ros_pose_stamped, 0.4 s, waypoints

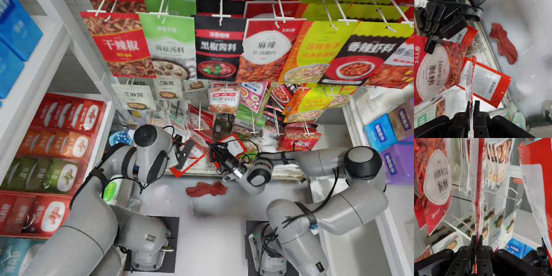R 408 25 348, 55 76 35, -81 59 -1, 4. L 327 161 411, 27 -13 -95, -87 40 -30, 6. Camera -37 23 1277, 45 1 -89, 4 -100 1
right_pose: {position: {x: 0.4078, y: 0.0249, z: 0.3483}, orientation: {x: -0.261, y: 0.505, z: 0.369, w: 0.735}}
right_gripper: {position: 0.0043}
left_pose: {position: {x: 0.3268, y: 0.1607, z: 0.4110}, orientation: {x: -0.534, y: 0.832, z: -0.128, w: 0.079}}
left_gripper: {position: 0.0059}

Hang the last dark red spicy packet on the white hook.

right_pose: {position: {x: 0.4321, y: 0.0214, z: 0.3324}, orientation: {x: -0.253, y: 0.502, z: 0.370, w: 0.740}}
right_gripper: {position: 0.0002}
left_pose: {position: {x: 0.3267, y: 0.1606, z: 0.4111}, orientation: {x: -0.533, y: 0.833, z: -0.128, w: 0.080}}
left_gripper: {position: 0.0000}
